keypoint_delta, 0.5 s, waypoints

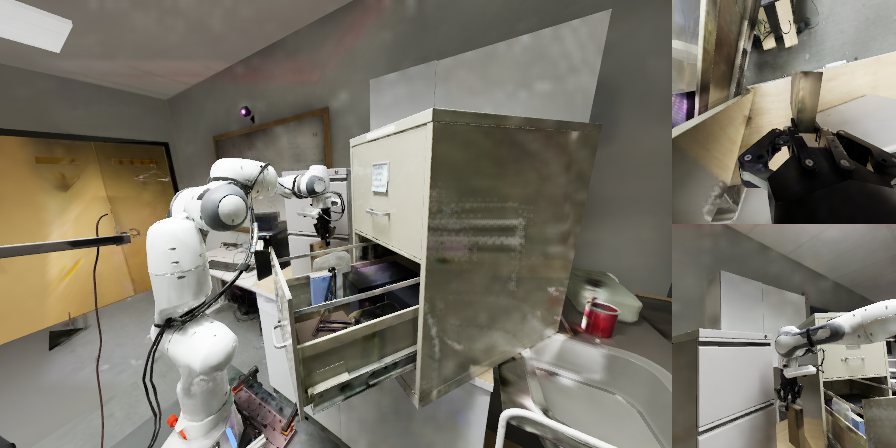R -62 306 943, 4 100 2, -66 1 75, 29. Camera 651, -1 23 97, 100 5 0

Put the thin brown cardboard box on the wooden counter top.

R502653539483500530519499483
